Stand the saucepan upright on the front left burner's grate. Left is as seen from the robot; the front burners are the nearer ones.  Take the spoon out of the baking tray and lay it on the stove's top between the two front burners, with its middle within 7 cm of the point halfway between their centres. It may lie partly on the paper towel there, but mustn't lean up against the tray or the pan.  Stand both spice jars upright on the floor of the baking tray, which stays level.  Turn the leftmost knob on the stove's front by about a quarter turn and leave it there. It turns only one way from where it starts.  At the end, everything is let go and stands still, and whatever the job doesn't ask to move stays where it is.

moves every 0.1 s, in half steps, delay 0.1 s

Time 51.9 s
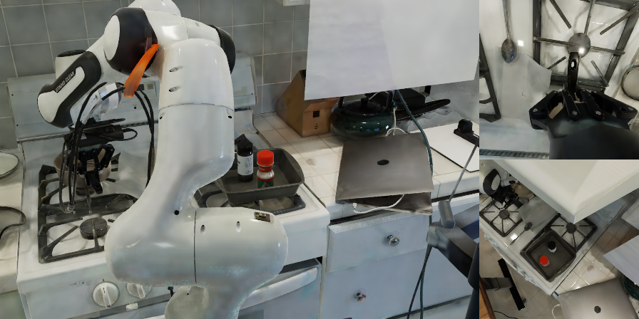C529 R403675537499600502412500453019e473560451

R504464486
R504464486
R505466488
R504474491
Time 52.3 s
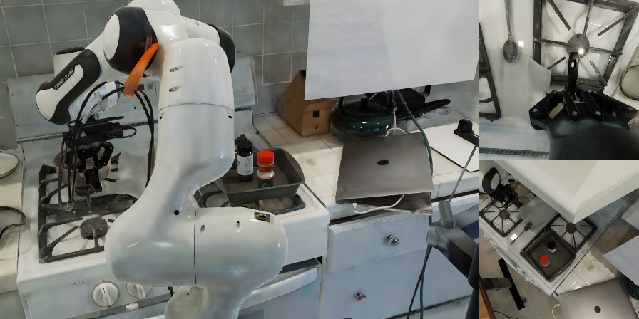C529 R403673536500600501412500453019e473559451

R505486493
R504498495
R502506495
R502508495
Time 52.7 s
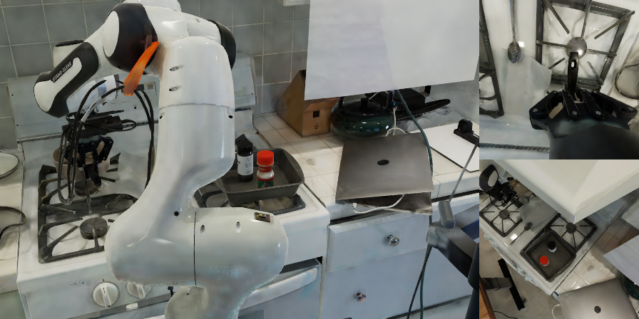C529 R404669536500600500412500453019e474557449

R500508496
R499504498
hold
hold
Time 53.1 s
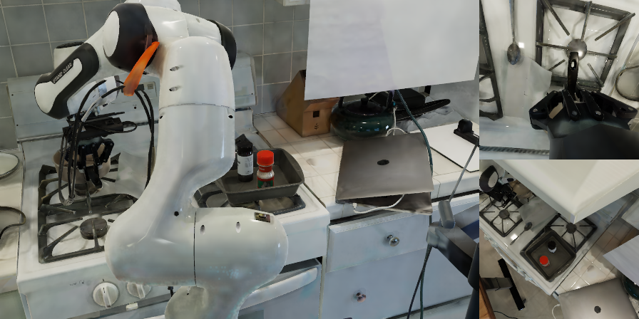C529 R404670535500600499412500452019e474557450

R497500504
R497500504
R497500504
R497500504
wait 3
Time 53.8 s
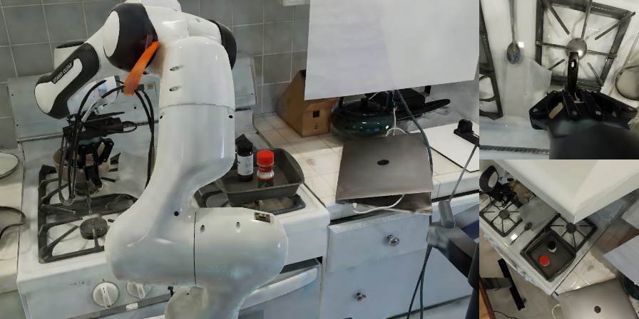C529 R404670535500600500412500453019e474557449

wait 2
R506488490500496500490
R514472481500492500490
R533472456500478500490
R551474435501468497490
R570482415501458497490
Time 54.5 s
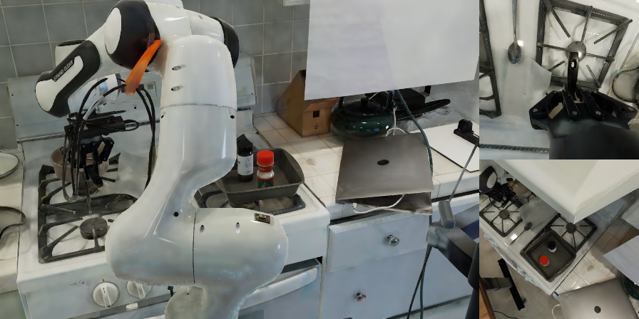C529 R406668532498600499416498446019e476554446

R578488402503454496490
R584490396503450496490
R587490392503450496490
R588490394505448497490
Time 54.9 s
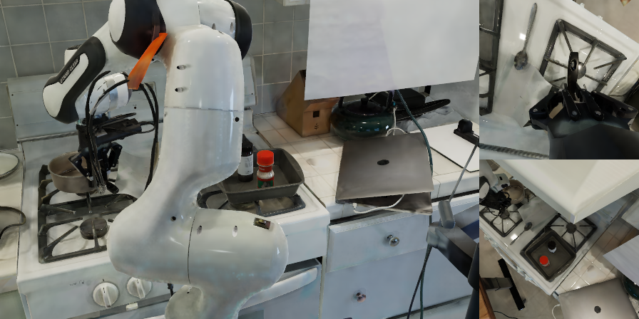C529 R414668520498600498429497429019e480547438

R586488395505448497490
R579504408507454496490
R570518420507460496490
R549528448507472496490
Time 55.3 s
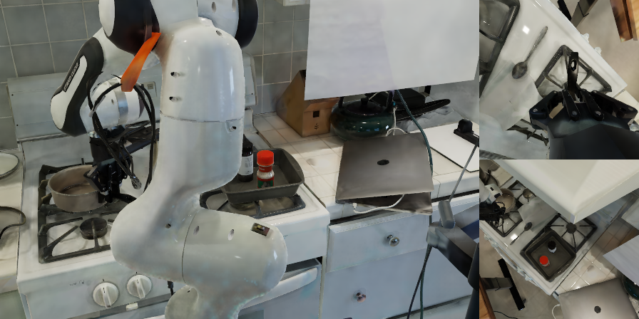C529 R425669506498600498448497414019e481539425

R527534471505482497490
R509528491503490498490
R500524504504494500490
R497514515504496500490
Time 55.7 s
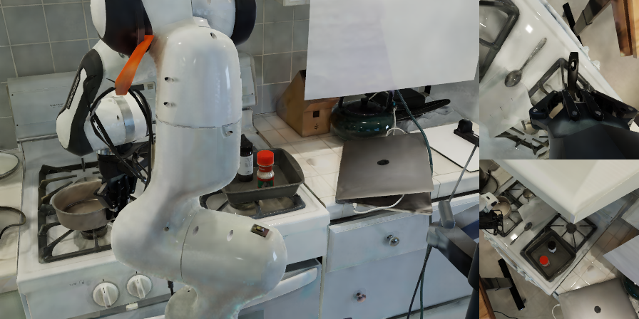C529 R430675498500600498456498410019e480537420

R496510518
R494508515502498499531
R494508515502498499531
R493508513502498499531
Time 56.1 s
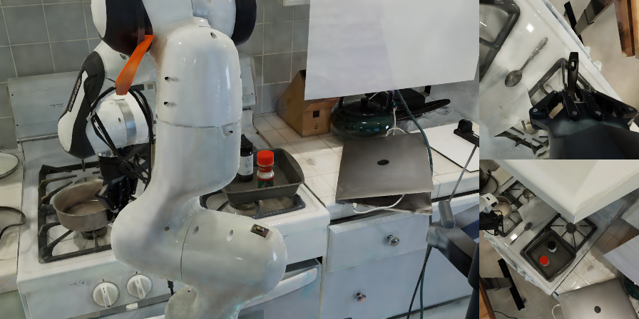C529 R431675499499600500456499410024e480537420

R493508513502498499521
R493506508500498500512
R490504508
R492500507
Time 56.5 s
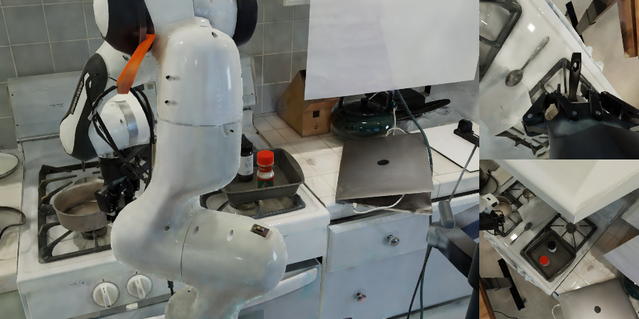C529 R431676500500600500457500410050e481538422

R494498506
hold
hold
R503498498
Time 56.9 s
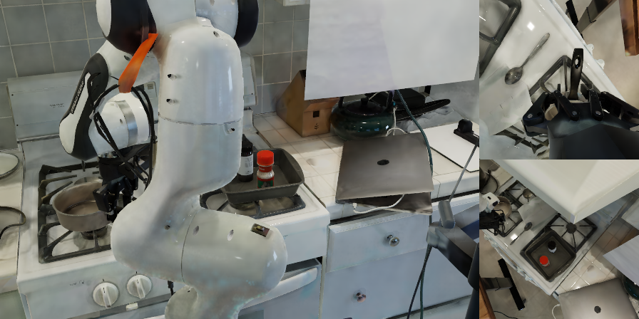C529 R429676501499600500457500410050e481538423

R504498495
R504498495
R504498495
R504498495
R504498495
R503498498
R503498498
hold
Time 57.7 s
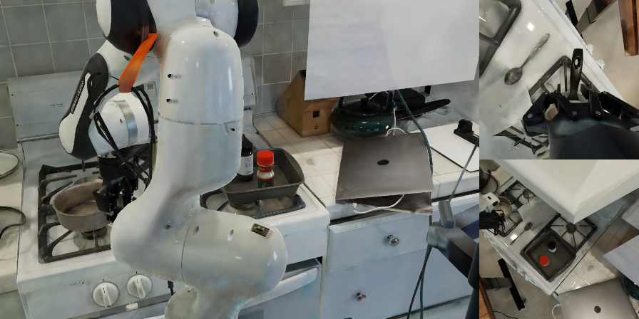C529 R430677501499600500457500410050e481538422

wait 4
R502472499
R502446499
R500424479500512500460
R500412459500522500460
R504434434502534499460
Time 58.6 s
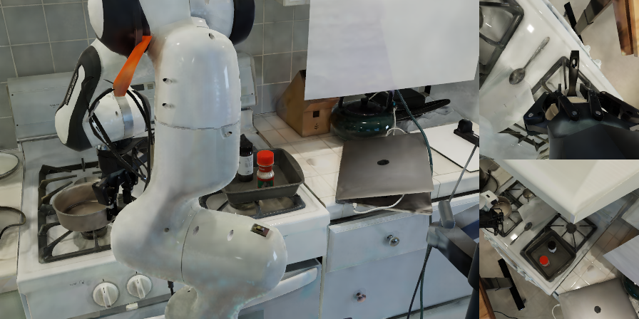C529 R430670500500600499454499411042e479536417

R510460415502542499463
R516486402503550498473
R520498395503554496483
R520502395503556496492
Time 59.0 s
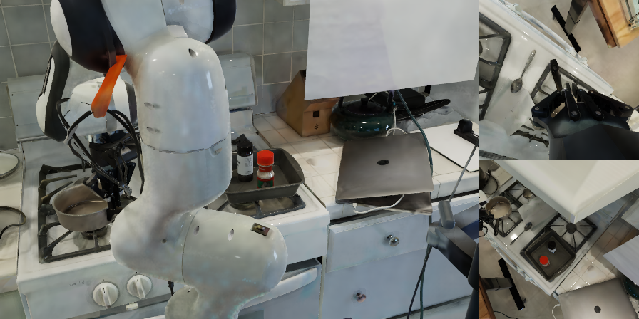C529 R429664488499600498434498425000e473534398

R519502398503556498500
R518508401503558498500
R518514405503558498500
R518546412505554497500
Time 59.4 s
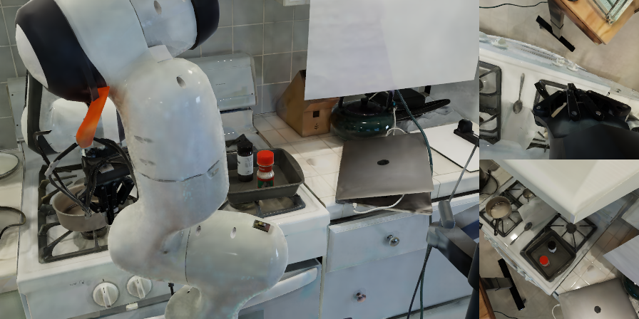C529 R430664475499600498418498443000e469534385

R517574420505550497500
R514608447504536500500
R510630474504524500500
R502644492502514503500
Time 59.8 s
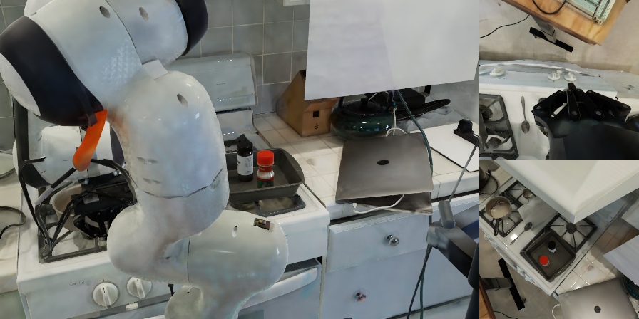C529 R432674464502600501408502462000e468535380

R492650502497508506500
R471634502493506516500e616528806
R456622499491506521500e612546783
R454614496491504521500e590558748
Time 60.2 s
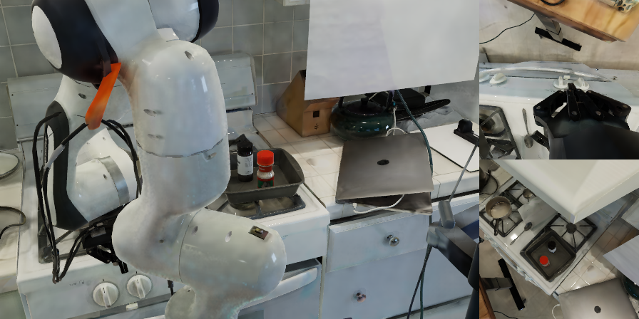C529 R437689464509600504407510465000e471534401

R458610491490504519500e562568715
R462594485491504517500e538562667
R467572482489504513500e519550617
R467544486491504512500
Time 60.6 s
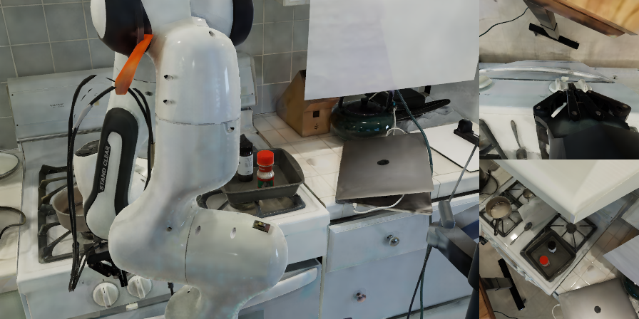C529 R436700465505600503406505466000e479539423

R468520495496502509500
R471510498498500508500
R475506496499500507500
R478506494499500507500
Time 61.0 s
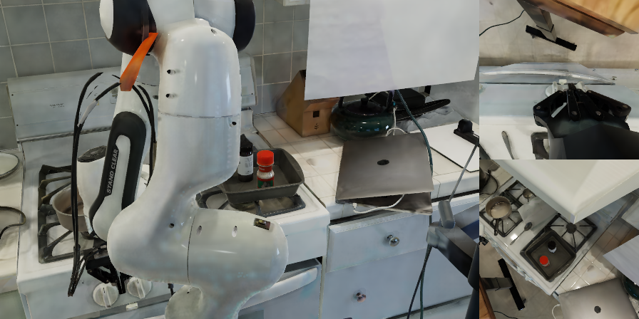C529 R434703464503600501406503467000e480542430

R483508494499500507500
R488506495
R495506498
R496502500
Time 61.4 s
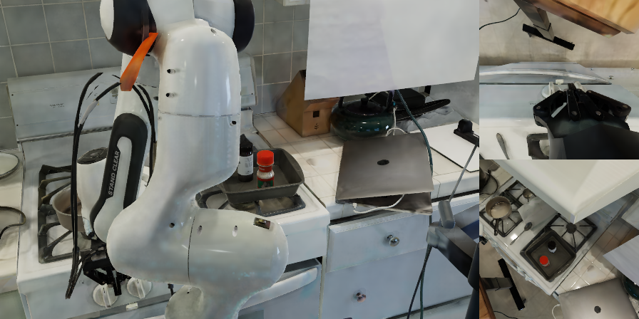C529 R432704464500600501406501467000e480542431

hold
hold
hold
hold
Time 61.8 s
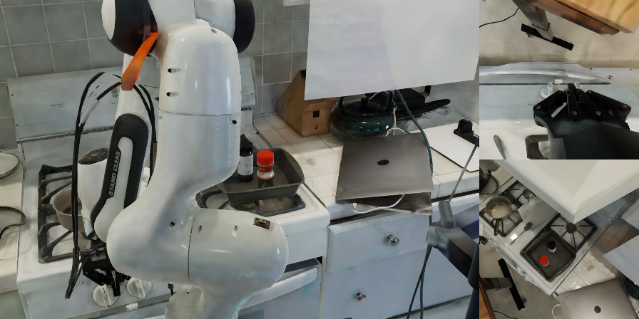C529 R432704464500600500406500467000e480543432

hold
R497500502
R491502505
R490502506
R485504506
R484506504
R486508503
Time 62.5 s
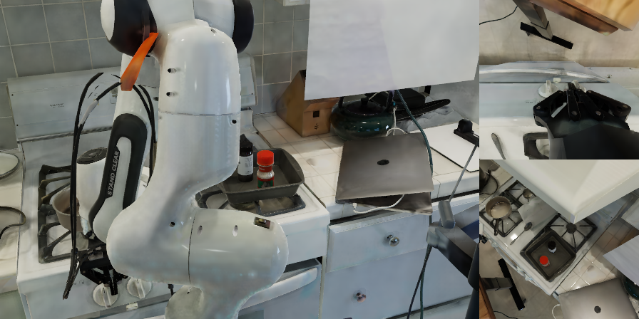C529 R429704464499600501406499466000e479543432

R487508501
R485508497
R484506495
R484506495
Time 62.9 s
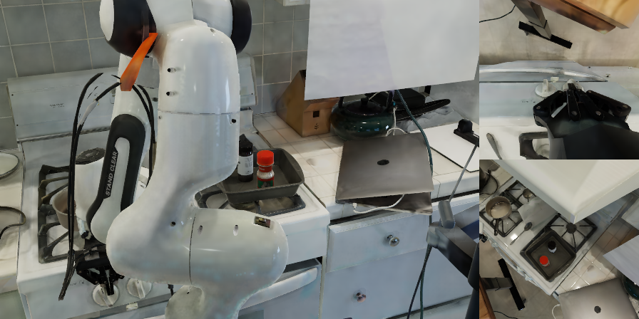C529 R427704464499600501406499467000e479544433

R483506494
R484506495
R485510494
R485512494
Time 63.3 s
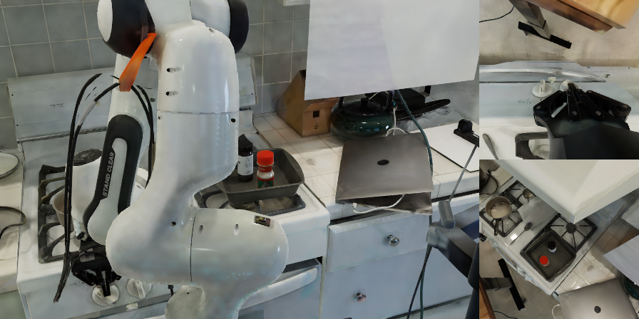C529 R426704464499600501406499467000e478544433

R488516495
R491518496
R494516497
R496512497
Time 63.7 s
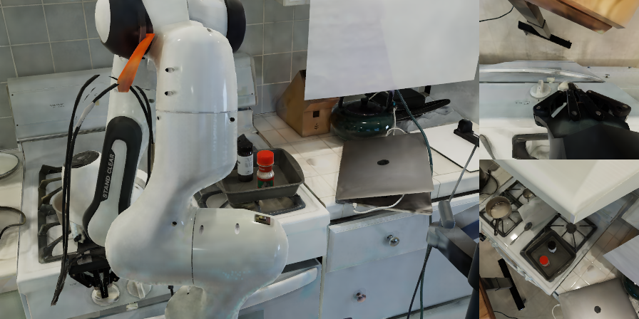C529 R425705463499600502406500466000e477544434

R497510499
R497508499
R500508500
R500506500
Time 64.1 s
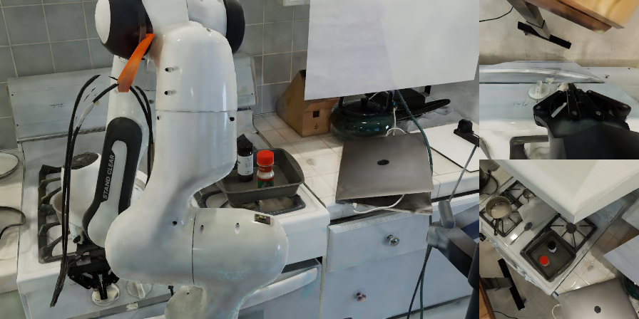C529 R424706463499600501406500466000e477545435

R500506500
R500506500
R502482495
R505458488
R511420496496500497540
R527386508500498496540
R549382518502498492540
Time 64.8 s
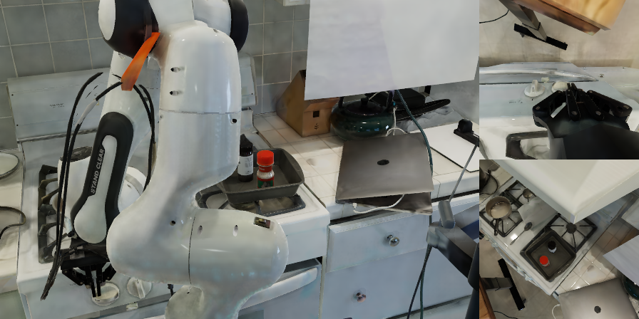C529 R419699463495600497405494468013e478542429

R571392520507496487540e408438249
R578428509507496484540e405458288
R572454501509494483540e415474330
R561472498510494485540
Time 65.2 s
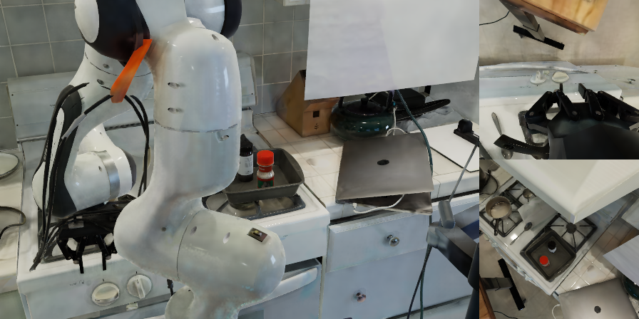C529 R420687466494600497405493469045e475536413

R553488496508496486537
R544498492503498489528
R535502489500498491518
R529502491499500494509
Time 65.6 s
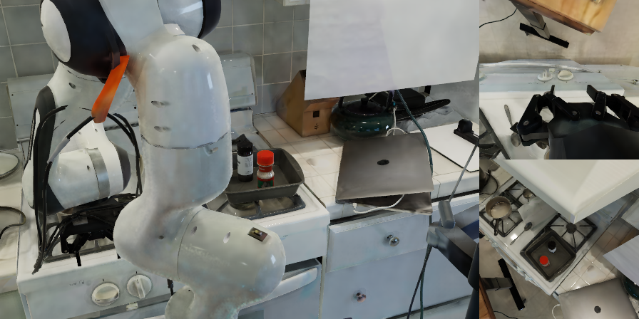C529 R424685466498600500406498467086e470534401

R524500494
R520500498
R512498500
R505500502
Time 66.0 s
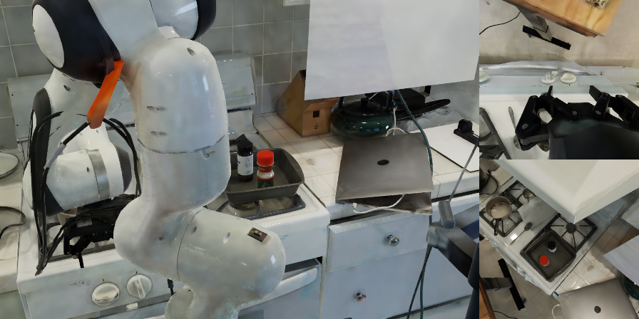C529 R427685465500600500406500467086e469534399

hold
hold
R496500500
R496500500
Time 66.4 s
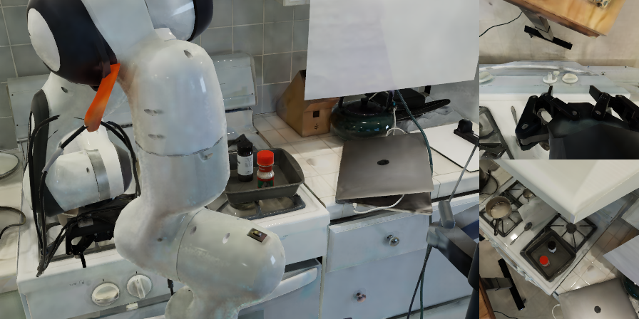C529 R428685465501600501406501467086e468534398

R495500498
R495500498
R495500498
R495500498
R495500498
R495500498
R495500498
R495500498
R496500500
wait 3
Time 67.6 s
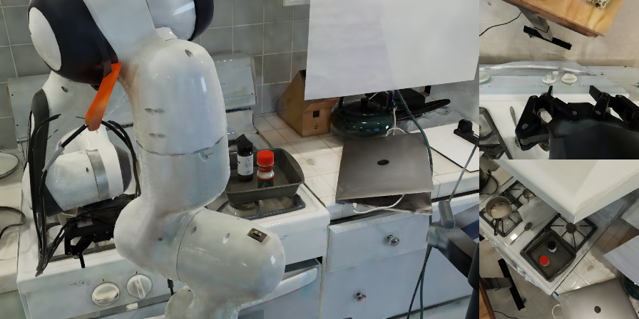C529 R427685465500600500406500467086e468534398

hold
hold
hold
hold
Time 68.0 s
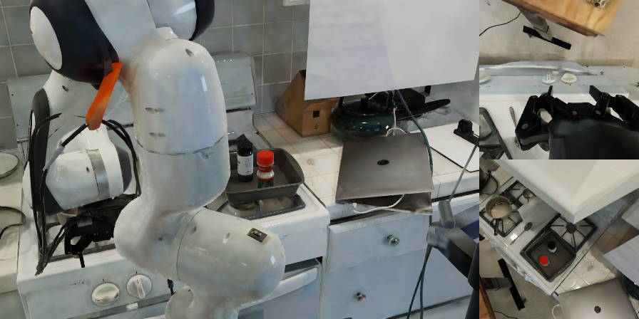C529 R427685465500600500406500467086e468534399

hold
hold
hold
hold
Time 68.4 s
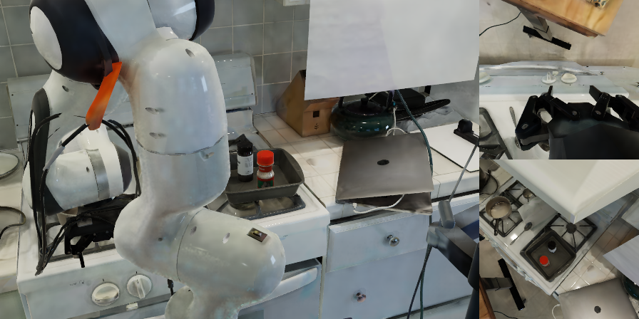C529 R427685465500600500406500467086e468534399

hold
hold
hold
hold
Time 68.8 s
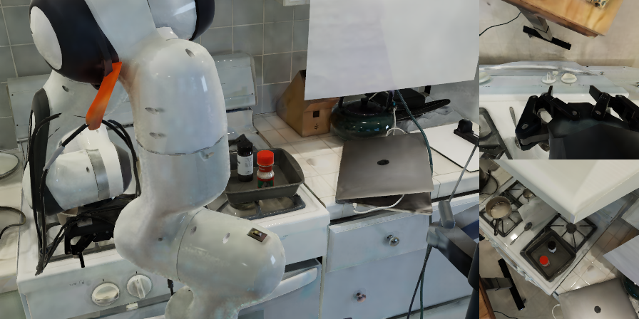C529 R427685465500600500406500467086e468534399

done
